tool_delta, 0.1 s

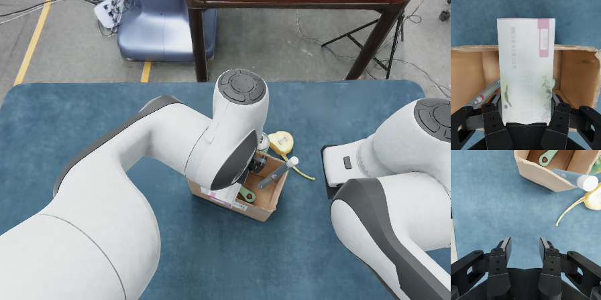R 254 630 165, -1 100 -1, -2 1 100, 38. L 29 682 247, 1 100 0, -92 0 39, 56. Camera 873, 1 92 39, 100 -1 0

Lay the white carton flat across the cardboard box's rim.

R500500500500500500499 L500500500500500500523
